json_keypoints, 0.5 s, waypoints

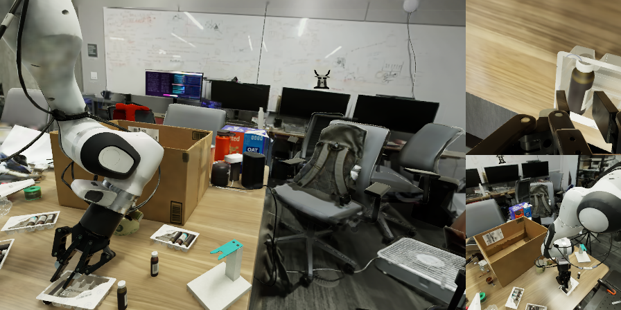R 351 94 36, -50 31 -81, 7 -91 -40, 22. Camera 27 -302 449, 95 17 -27, 20 -97 9
{"arm": {"points": [411.2, 56.5, 132.8, 349.9, 113.2, 44.2, 352.8, 75.0, 27.5]}}

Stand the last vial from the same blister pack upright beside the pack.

{"arm": {"points": [413.5, 55.2, 116.1, 352.3, 112.4, 27.6, 355.5, 73.6, 10.5]}}
